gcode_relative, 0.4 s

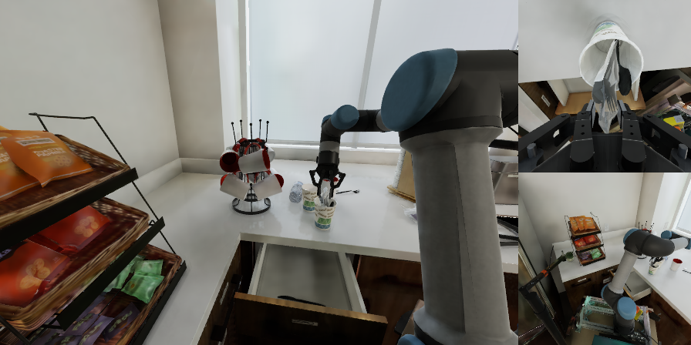R 494 -272 164, -22 45 -86, -90 -43 1, 29. Camera 203 411 504, 64 -69 -34, -74 -68 0

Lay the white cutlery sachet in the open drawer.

G91 G1 X-0.2 Y0.2 Z80.1 A-0.2 B-0.3 C-0.1 S0.3
